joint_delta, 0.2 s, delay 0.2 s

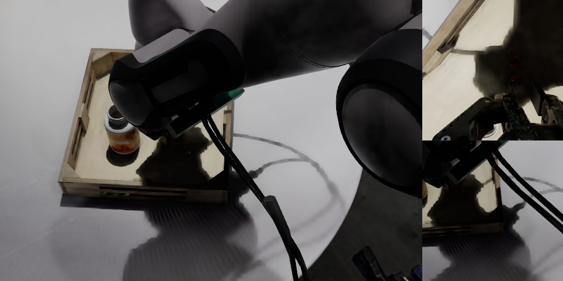R joints -3 39 9 -104 -5 139 4, 643 54 26, -2 2 -100, -8 100 2, 27. Camera 160 278 806, 47 -30 -83, -54 -84 0

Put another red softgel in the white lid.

R506494493471483532496501
